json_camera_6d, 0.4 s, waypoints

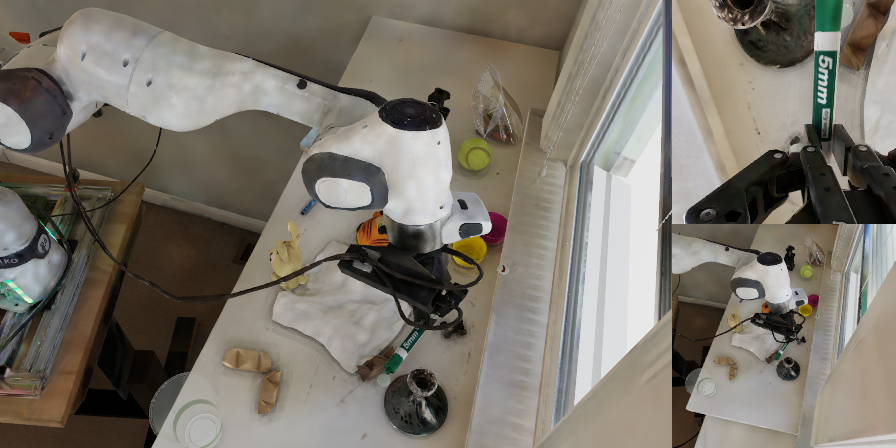R 133 138 834, 15 76 63, -77 -31 55, 16. Camera 822, 0 -60 -80
{"arm": {"position": [0.133, 0.138, 0.834], "rotation": [-0.619, 0.567, -0.544, -0.772, -0.310, 0.555], "gripper": 0.016}}

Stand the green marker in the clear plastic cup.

{"arm": {"position": [0.032, 0.105, 0.711], "rotation": [-0.715, 0.689, -0.120, -0.552, -0.450, 0.702], "gripper": 0.000}}
